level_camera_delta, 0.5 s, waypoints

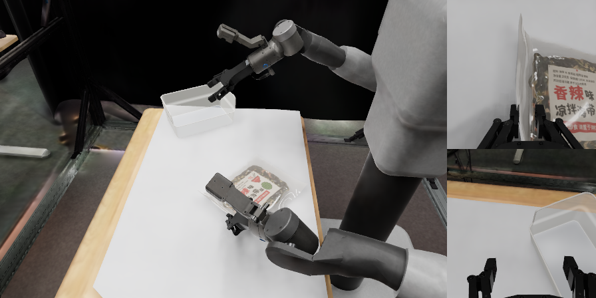R -37 496 819, -82 58 -5, -7 0 100, 72. L 22 641 488, -36 65 67, 63 -36 69, 18. Camera 680, 0 66 75, 100 0 0

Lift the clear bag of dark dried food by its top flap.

L502504502501500499482
